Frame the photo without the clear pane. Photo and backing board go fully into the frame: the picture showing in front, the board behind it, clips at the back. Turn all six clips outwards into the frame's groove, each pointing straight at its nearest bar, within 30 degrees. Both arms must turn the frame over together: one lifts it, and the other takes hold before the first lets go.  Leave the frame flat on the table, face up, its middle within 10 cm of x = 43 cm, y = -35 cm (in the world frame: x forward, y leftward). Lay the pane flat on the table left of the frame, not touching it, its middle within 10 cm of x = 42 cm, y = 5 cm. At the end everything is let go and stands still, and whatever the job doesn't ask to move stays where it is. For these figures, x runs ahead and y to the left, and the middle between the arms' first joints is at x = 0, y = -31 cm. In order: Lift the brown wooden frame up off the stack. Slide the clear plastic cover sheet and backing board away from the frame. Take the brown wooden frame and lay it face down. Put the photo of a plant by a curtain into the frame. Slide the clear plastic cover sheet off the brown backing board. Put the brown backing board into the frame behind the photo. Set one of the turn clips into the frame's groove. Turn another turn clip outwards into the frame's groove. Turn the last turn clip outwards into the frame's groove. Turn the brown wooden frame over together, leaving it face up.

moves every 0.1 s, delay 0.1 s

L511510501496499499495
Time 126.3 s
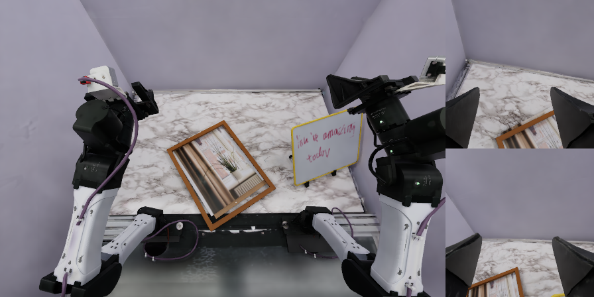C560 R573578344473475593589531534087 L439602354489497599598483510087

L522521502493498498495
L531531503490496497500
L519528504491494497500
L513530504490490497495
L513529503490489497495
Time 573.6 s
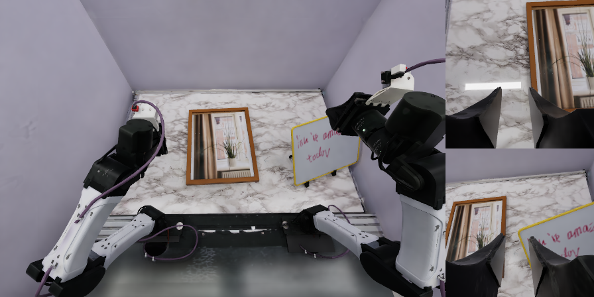C560 R578602339492527596598517503031 L448639339497547588600500503034

L501502499
L510512505497501500500
L518523511494500500500
L522529515493500500500
L524536519491498501500
L522539521491497501500
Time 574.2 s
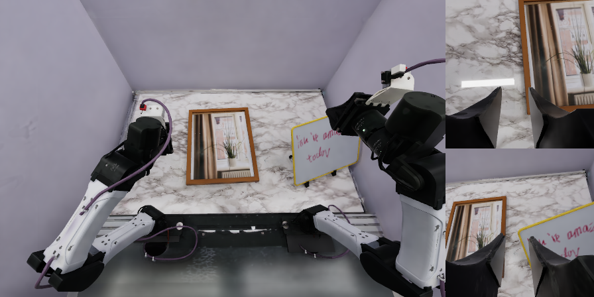C560 R578602339492527596598517503031 L455645342500553585600500500034

L520535519493496501500
L521533519494496500500
L522534519494496500500
L520533518495497500500
L520536518494497501500
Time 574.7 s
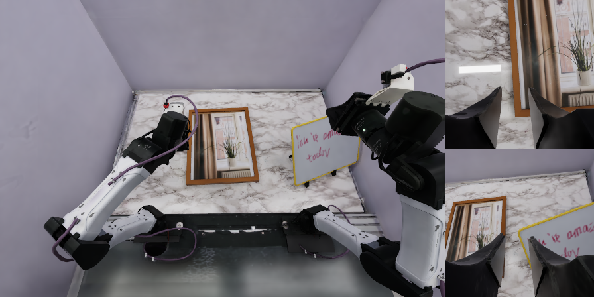C560 R578602339492527596598517503031 L463656349499562579600500501034

L521536518494497501500
L522534518494497501500
L523535518493497500500
L524532519494498499500
L524525518496498498500
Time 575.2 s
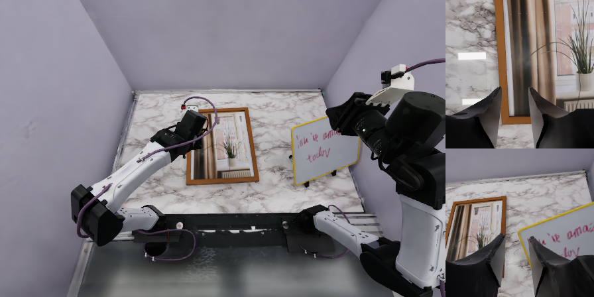C560 R578602339492527596598517503031 L472672356495572570600502504034

L528523520496499498500
L530523520495499497500
L528522519495500497500
L528526518494500498496
L528528517494500498500
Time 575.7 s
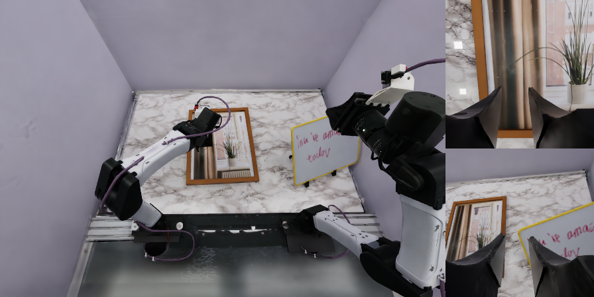C560 R578602339492527596598517503031 L481682362495577564600502505034

L528525517494500498500
L525530514495500498500
L521533511495500498500
L515534506497500499500
L511533504
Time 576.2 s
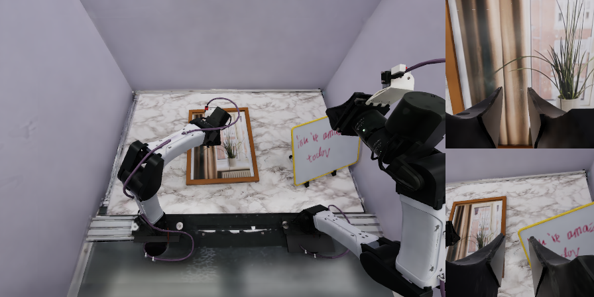C560 R578602339492527596598517503031 L489695368495583556600502506031

L507529502
L503528499
L499528495
L498527494
L499524494
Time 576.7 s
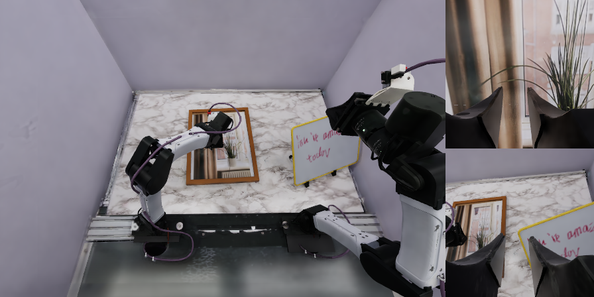C560 R578602339492527596598517503031 L491703370497582557600500506031

L499518494
L498518493
L497518493
L496519492
L496521491497500502500
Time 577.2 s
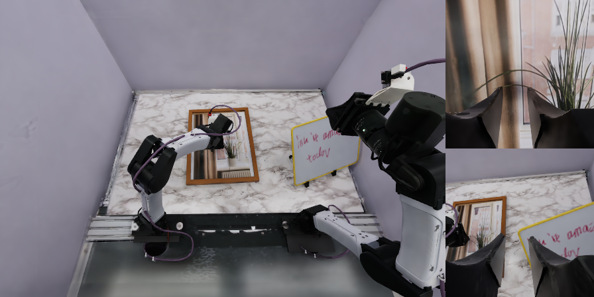C560 R578602339492527596598517503031 L492705371498581559600499506031

L495522491497500502500
L495520491498500502500
L495518491498501502500
L495514492498501502500
L496512492498501503500
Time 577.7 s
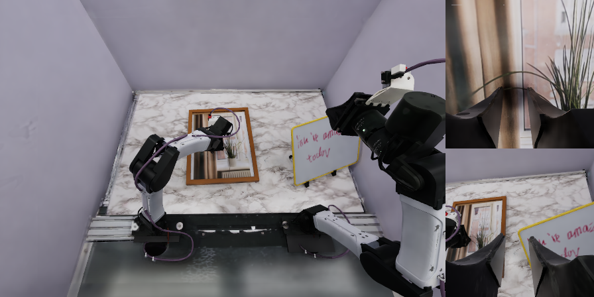C560 R578602339492527596598517503031 L492709371498581558600498506031

L496511492498501503500
L495511491497501503500
L495510492497500503500
L496507494498500503500
L496507494498500503500
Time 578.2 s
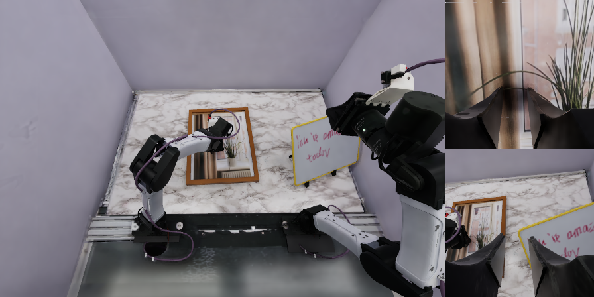C560 R578602339492527596598517503031 L492710370498581558600498506031

L496507494498500502500
L496507494497500502500
L496507494497500502500
L496506494497500501500
L496506494497500501500
L496506494497500502500
L496506494497500502500
L496506494497500501500
L496506494497500501500
L497506497497500501500
L498506500497500501500
L499506501497500501500
L499506503497500501500
L500506505497500501500
L500506507497500501500
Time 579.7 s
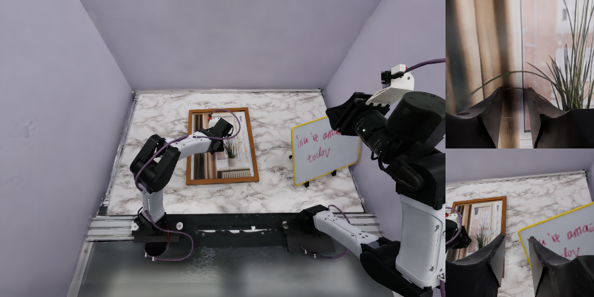C560 R578602339492527596598517503031 L492710370497581559600499506031

L501506508497501501500
L501506507
L500506506
L499506505
L499506505
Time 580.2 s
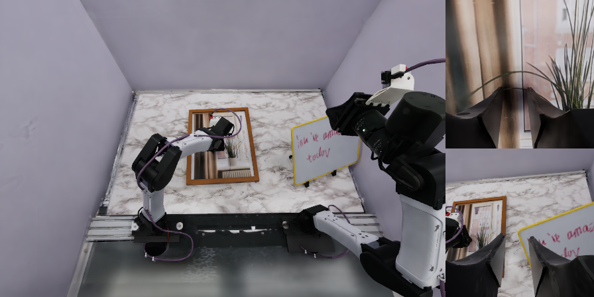C560 R578602339492527596598517503031 L493710371496581558600500506030

L499506505
L499506505
L499506505
L499506505
L499506505
L499506505
L499506505
L499506505
L499506505
L498506507
L498506509
L497506510
L496506511
L496506509
L496506508
L496506508
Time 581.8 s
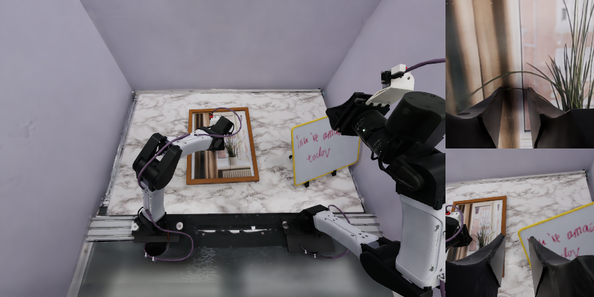C560 R578602339492527596598517503031 L493710372497581558600500505030

L496506508
L496506508
L496506507
L496506507
L496506507
L496506507
L496506507
L496506507
L496506507
L496506507
L495506509
L495506511
L494505513
L493505514
L493505512
L493505511
L493505510
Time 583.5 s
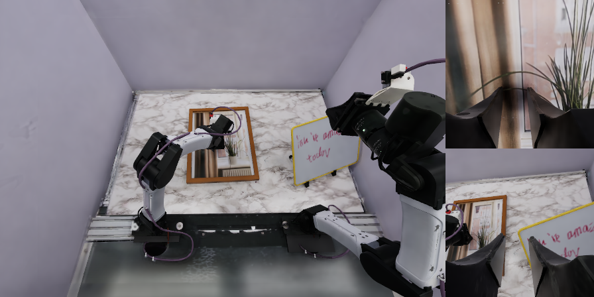C560 R578602339492527596598517503031 L493710373498582557600499504030

L493505509
L493505509
L493505509
L493505509
L493505509
L493505509
L493505509
L493505509
L493505509
L493505509
L494504509
L495504509
L496503509
L497502509
L498502510
L498501510
L498501510
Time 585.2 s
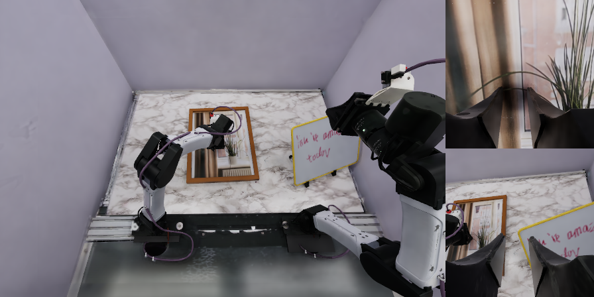C560 R578602339492527596598517503031 L493710374498582557600500504030

L498501510
L498501510
L498501510
L498501510
L498501510
L498501510
L498501510
L498501510
L498501510
L498501510
L498501509
L498501509
L498500510
L498500510
L498499511
L499499511
L499498511
L499498511
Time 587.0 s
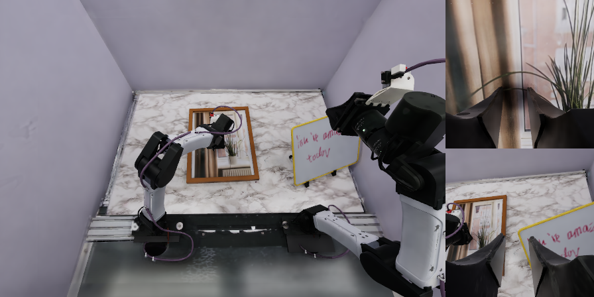C560 R578602339492527596598517503031 L493710374497583556600501504030

L499498511
L499498511
L499498512
L499498512
L499498511
L499498511
L499498511
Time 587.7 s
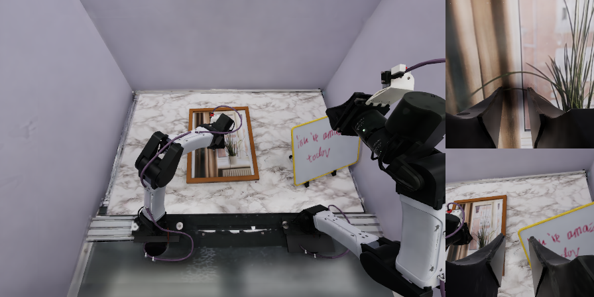C560 R578602339492527596598517503031 L493710374497583556600501504030

L499498512
L499498511
L499498511
L499498511
L499498511
L499498511
L499496511
L499495511
L499493511
L499491511
L499488511
L499484511
L499478511
L499471511
L499460512503499498500
L501450515504499497500
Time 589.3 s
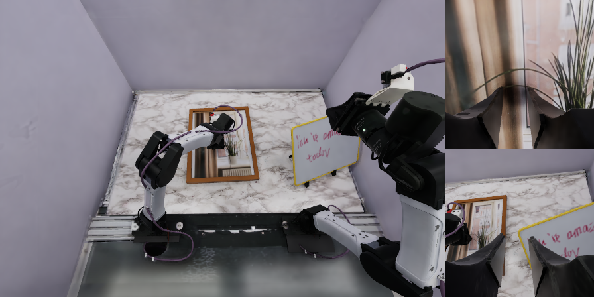C560 R578602339492527596598517503031 L492709373495584553600503504030

L502439515505499497500
L502430514506499496500
L494423507508499496500
L486419498510499496500
L485430498510499496500
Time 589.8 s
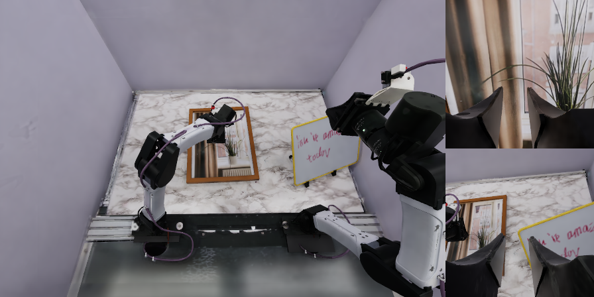C560 R578602339492527596598517503031 L493698373494585552600505504030

L478431493514500496500
L469438487515500498500
L459440478516500499500
L456434479519499499500
L456431481521499499500
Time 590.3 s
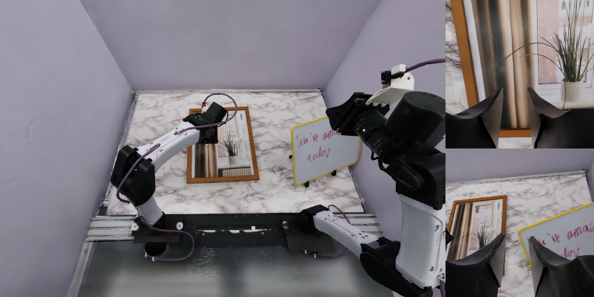C560 R578602339492527596598517503031 L483681363497580560600502503030

L456433481521499499500
L456438479520499500500
L454441477519498501500
L454442475518498502500
L453443474518498502500
